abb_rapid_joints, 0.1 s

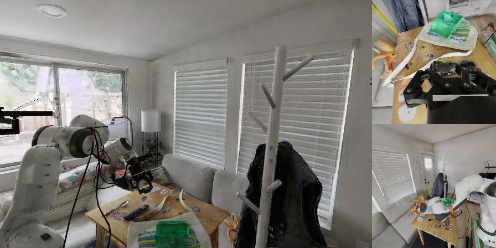R joints 22 13 11 -106 -41 94 -37, 530 142 105, 7 -69 -72, -99 6 -15, 68. Camera -48 -728 622, 70 70 -13, 71 -71 3
MoveAbsJ [22.0,13.1,11.3,-106.2,-40.8,93.6,-37.2], vmax, fine, tool0;
g_MoveTo 68.5;

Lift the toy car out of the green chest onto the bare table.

MoveAbsJ [26.9,25.0,12.1,-93.1,-46.4,85.5,-38.5], vmax, fine, tool0;
g_MoveTo 28.8;
